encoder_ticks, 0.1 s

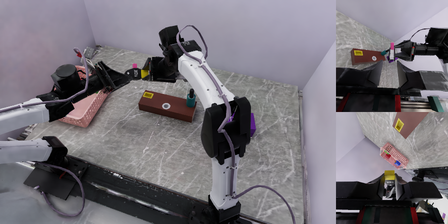R joints 40 109 110 -53 -13 105, 338 71 255, 32 56 -77, -77 -32 -55, 30. L joints -23 50 27 21 8 -50, 289 128 259, 86 -51 -1, -32 -55 77, 46. Camera -211 -204 799, 59 21 -78, 33 -95 -1
2502,3293,3296,1449,1900,3242,30,1789,2611,2358,2287,2135,1479,46

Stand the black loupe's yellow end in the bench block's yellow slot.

2502,3293,3296,1448,1900,3242,0,1779,2650,2371,2352,2114,1470,46
